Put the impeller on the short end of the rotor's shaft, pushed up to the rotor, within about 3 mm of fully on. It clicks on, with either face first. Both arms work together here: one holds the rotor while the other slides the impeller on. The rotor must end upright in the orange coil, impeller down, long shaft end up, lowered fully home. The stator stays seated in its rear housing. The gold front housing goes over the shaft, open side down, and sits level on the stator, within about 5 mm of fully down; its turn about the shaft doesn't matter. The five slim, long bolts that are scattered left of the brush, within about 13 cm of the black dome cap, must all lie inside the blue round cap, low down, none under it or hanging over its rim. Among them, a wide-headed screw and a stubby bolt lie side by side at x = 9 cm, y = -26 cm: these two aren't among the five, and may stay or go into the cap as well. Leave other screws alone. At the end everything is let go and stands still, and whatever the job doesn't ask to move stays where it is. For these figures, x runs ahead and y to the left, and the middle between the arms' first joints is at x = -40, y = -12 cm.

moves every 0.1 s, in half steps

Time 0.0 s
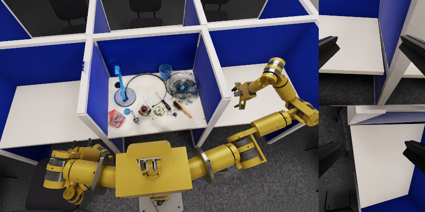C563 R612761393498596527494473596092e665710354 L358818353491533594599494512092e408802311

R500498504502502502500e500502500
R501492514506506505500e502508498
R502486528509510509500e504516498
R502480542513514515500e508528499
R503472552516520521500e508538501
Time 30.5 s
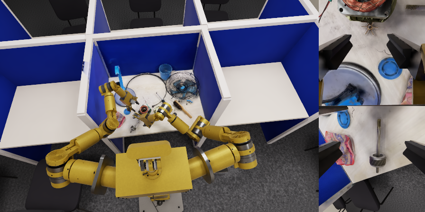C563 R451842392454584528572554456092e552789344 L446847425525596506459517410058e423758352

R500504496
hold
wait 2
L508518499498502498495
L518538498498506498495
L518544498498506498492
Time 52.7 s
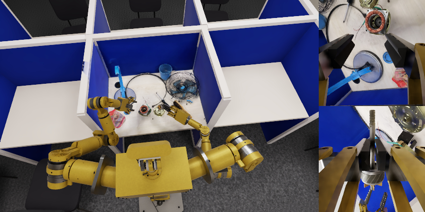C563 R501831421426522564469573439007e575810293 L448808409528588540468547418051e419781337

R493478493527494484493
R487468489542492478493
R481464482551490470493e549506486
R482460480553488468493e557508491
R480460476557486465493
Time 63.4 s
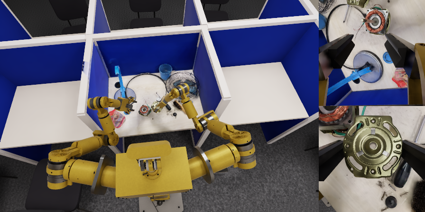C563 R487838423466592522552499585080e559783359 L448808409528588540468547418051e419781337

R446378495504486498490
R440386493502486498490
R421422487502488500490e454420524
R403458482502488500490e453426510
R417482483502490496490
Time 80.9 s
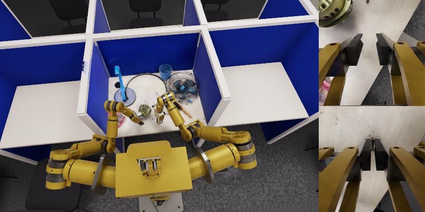C563 R490859396493600503545506411006e539779344 L458842391523596515558499419023e413792329

R500510500500500500514e526510520 L494502505
R511504509502498498511
R504500502500500500508 L502500496
hold
hold
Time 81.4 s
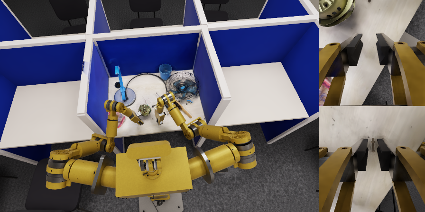C563 R491860396494600504545506411015e542780346 L458843391522596515558500419023e412792330

hold
R500476500 L520506502500502500500
R500452500 L542510502500506500500
R528450523500502498507 L566514500500510498500
R559458541498504496507e537492553 L582518501500512496500e513482509
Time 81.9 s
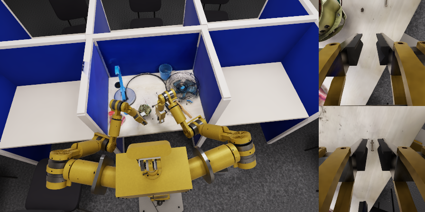C563 R495852397495600502544504410018e543779349 L468846392524596514554499416023e415790330

R580476553499504494512e553496563 L586522500500512496500e513480513
R597492567499504492509 L580522505502512498500
R578498551497506494510 L568516500500510498500
R559498537498506496506 L556510497500508500500
R530498521 L530504499e501488514
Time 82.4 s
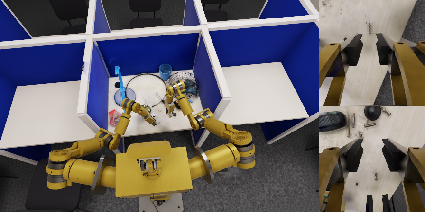C563 R513850409500600500541500409032e553778360 L486850392527595513547499411023e420785332

R509500507 L510498497e489498511
L496500504
hold
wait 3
L511514509
L523528518500498498500
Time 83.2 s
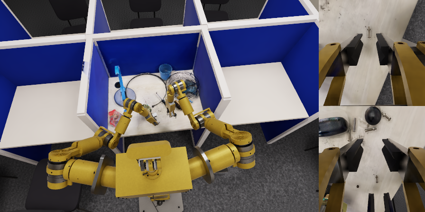C563 R514850410500600500541500409032e554778361 L488852394527595514546500411023e419783334

R515520509 L525534514
R530540519 L523536512
R529546515 L512532505e493496509
R520546506 L502526498500498500500e485504509
R508532499 L496520502
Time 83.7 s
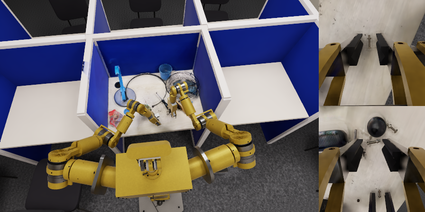C563 R518859413500600501541501409032e557781361 L492860397527595514548499412023e419782335

R504522498 L496514500
R500510500500502500489 L498506498500500502485
R500502498500502500489 L500502498500500502485
R500500500500500500492 L502500500500500500493
hold
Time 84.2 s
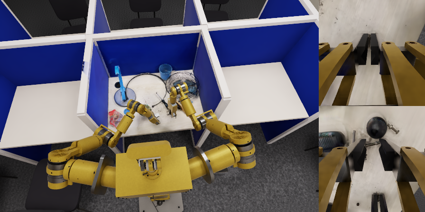C563 R518860413500600501540501409021e558782360 L491861397526595515548501412005e419782335

hold
hold
R500500498500500500488 L500500500500500500495
R500500498500500500488 L500500498500500500495
R500502500500500500491
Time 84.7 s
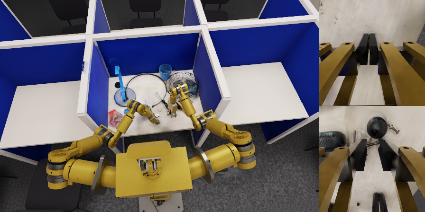C563 R518860413500600501540501409019e558782360 L491861397526595515548501412002e419782335

R500500500500500500491
R500500500500500500491
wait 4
L498474500
L496448500
L458446494500486500499
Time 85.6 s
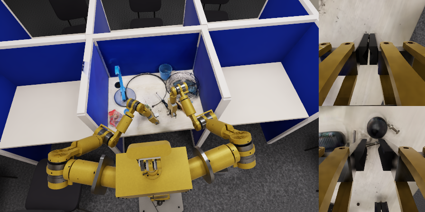C563 R518860413500600501540501409019e557781360 L489854396526595515550500413002e418783335

L421454483500470502499
R500474498 L397472479500464504499
R500450498 L389480478497464506499
R479452492502470502490 L384488496497464506499e496534459
R460464480504442502490 L384492514500462504499e507526460
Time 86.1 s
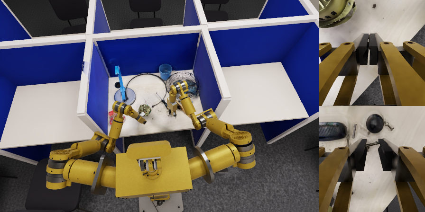C563 R516853410499600500554501416019e557780361 L460847393515597521576502435002e413792329

R448484473506428501490 L401500530498462502499
R440500469506416501490 L403506552498468504499
R439504465504414502490 L402508570498472504499e502488520
R439506465504416502490 L405508578500474504499e512482523
R441504465504418500490 L419508571498472500499
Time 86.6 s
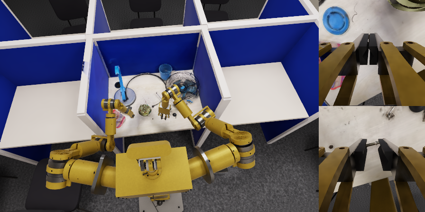C563 R500853401496600503598504482019e555779360 L435850408506598521591503459002e412791332

R443504467506422501490 L420508569498474502499
R454502474504438502490 L431504558500480504499
R468502479502452500490 L446502545500484502499e510476523
R483500490502476500490 L472500524500492500499e519482510
R494498497 L502498502
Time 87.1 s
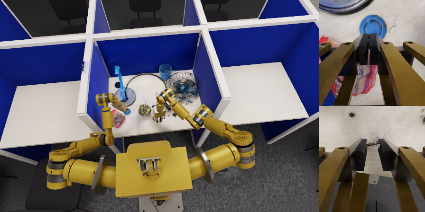C563 R492854396494600503596505526019e553777360 L421851420501598522596505473002e411787338

hold
hold
hold
R500516500 L507512515
R502534500 L514522527
R502532498 L516526527
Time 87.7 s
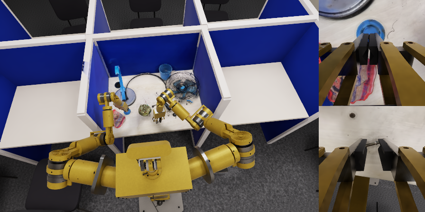C563 R491858396493600503596506526019e553778359 L423854423502598521596504472002e412785340

R502522498 L516526527500500502499e521476510
R502510500500502500514 L509522515e522484502
R502504500500502500511 L512518499
R500476500500500500507 L502512498498500500514
R500448500 L500504498500500500511
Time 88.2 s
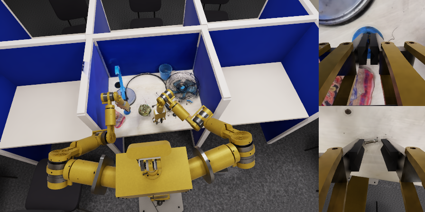C563 R492857396494600503597505526028e554778359 L425859426501598521596505472008e415782340

R532440507498508496500 L500470500500500500508
R563444510497516494500e527486532 L500442498e519476508
R565462514497516494495e532494529 L537446469502512498500e532496479
R563478518497514492495 L574460436503524494500
R534490507498510496500 L586484415502528496500
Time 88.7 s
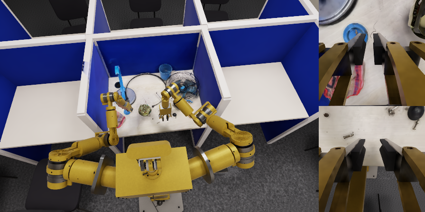C563 R505847397500600500599500514024e558776365 L434848417505597522592504462012e420783336

R508498505 L588494411502528496500
L593498404501530494500e505536444
L593498406501530494500e494534453
L587504421502538498500
L592508430502546496500
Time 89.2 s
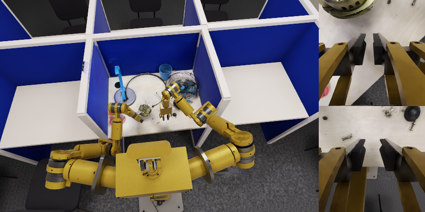C563 R506846398500600500599500513024e559776365 L459847394516597520575501434012e422790323

L585512451501548494507e474516502
L573516470501548494507e462512525
L543516490504538498508
L535512491502528498500
L518506496500516498500e482500519
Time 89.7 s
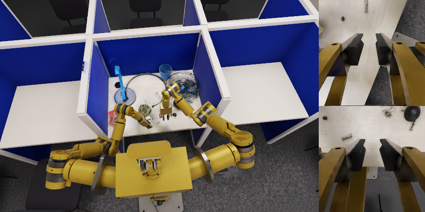C563 R506846398500600500599500513024e559776365 L475850387527595513547499412021e418791324

Le483502515
L494500505
hold
hold
R500498502e498504496
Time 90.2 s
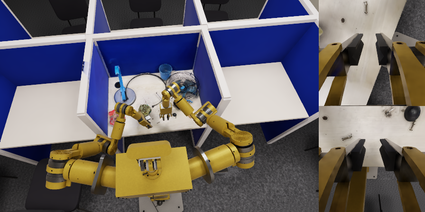C563 R506846398500600500599500513024e558776364 L475850387527595513546499411021e416792326

R499496508502498504500e493514485
R505494512503498506500e489530469
R525498514503504506500e484538456
R547506510502510504500e484542450
R570516502498516500500e484540448
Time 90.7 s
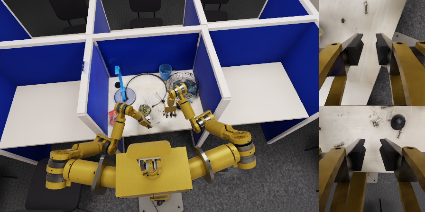C563 R514845403497600504599502510024e555783356 L475850387527595513546499411021e416792326

R581524489494518497500e484534450
R574526480492516497500e490526459
R550520482494512497500e494516475
R519508490496504498500e497506490
R504502496
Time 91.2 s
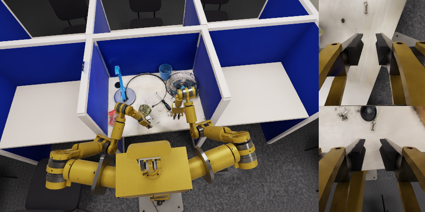C563 R527849400500600500600500500024e553789349 L475850387527595513546499411021e416791326

hold
hold
hold
R502520518500504500500 L519508510
R503538538502508500500 L538514521
R503542530500508500500 L550514524
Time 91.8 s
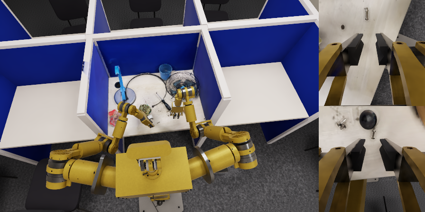C563 R527855405500600501600500497024e554788350 L480853390527596513546499411021e418789328

R504542520e521506512 L554516527e503468536
R503534508e523508510 L556516527502502500500e500464542
R510524503 L545516536504504502500
R504514500500510500492 L530524519
R502506498500518500492 L516528505
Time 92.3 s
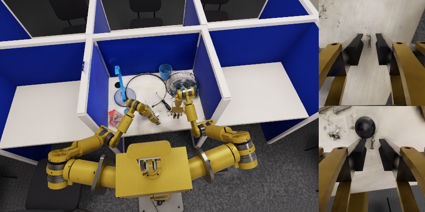C563 R528861407500600501600501491019e557789351 L491858397527595514545501411021e421781335

R502502498500522500487 L504524500
R500500498500524500492e504500502 L500516500e485500513
R498500498500514500487e508500505 L500508502500500500479e485498513
R504502502500502498492 L494504505502502502479
R502502500498500500495 L498500500500500500490
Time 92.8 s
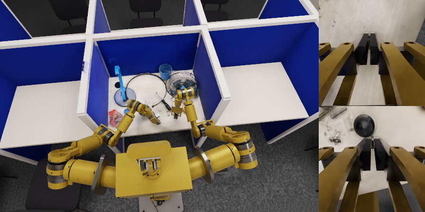C563 R527861407499600500598501478006e556789351 L492861397527595514545500411003e419781336

R502500500500500500495
R502500500500500500495
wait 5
L500474500
L498450500
L462450493500486502498
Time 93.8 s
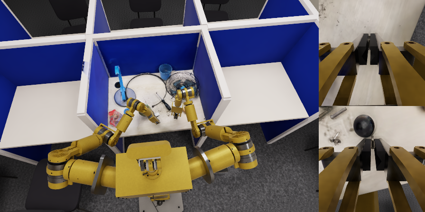C563 R527861407499600500598501478006e557789351 L490854397526595514547500412003e418782336

L425456481500472504498
L404472476500466504498
Re515502509 L394480475500464504498
R500474500e515496517 L388490490498462504498
R506448503 L387494506498460504498e501528460
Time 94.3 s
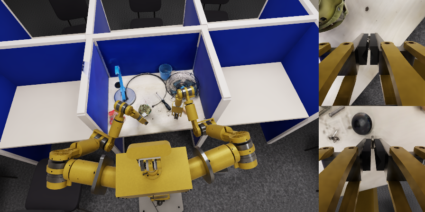C563 R528858406500600499598500478006e557789352 L463847393516597520574502432003e411791331

R460452493502524502495 L391500531500462504498e517514467
R423468481502548504495 L408506538496464502498
R393486465499558508495 L408508560496468504498
R379500459501566508495e441476463 L411508575498470504498e508482525
R379504455499564508495e451476466 L415508575500472502498e516478521
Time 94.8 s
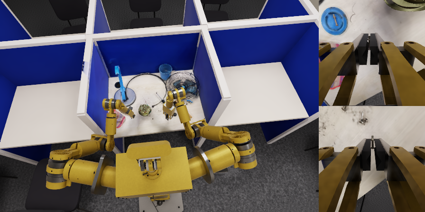C563 R507853401497600502572504431006e544782346 L436849407506597522591504459003e411791332

R391506460499560506495 L428508564498472500498
R409502466499548506495 L439506553498478502498
R425500467499534506495e481484490 L450504544500484502498
R459500482500518504495e502496504 L474502524500492502498e515486507
R492500499 L494500505e520490498
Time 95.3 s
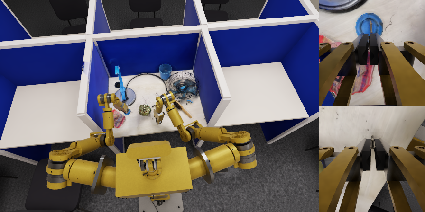C563 R489854394494600504545506411006e537778341 L423851418500598521596506473003e412787338

L510498497
hold
hold
hold
hold
hold
